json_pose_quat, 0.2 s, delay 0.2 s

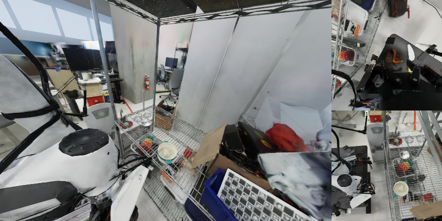R 292 -200 82, 0 -1 -100, -86 -52 0, 81. Camera 302 -380 576, 65 57 -50, 70 -70 11
{"arm": {"position": [0.292, -0.200, 0.082], "rotation": [0.004, 0.871, -0.491, 0.004], "gripper": 0.081}}

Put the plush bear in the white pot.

{"arm": {"position": [0.297, -0.202, 0.045], "rotation": [-0.001, 0.869, -0.496, 0.001]}}
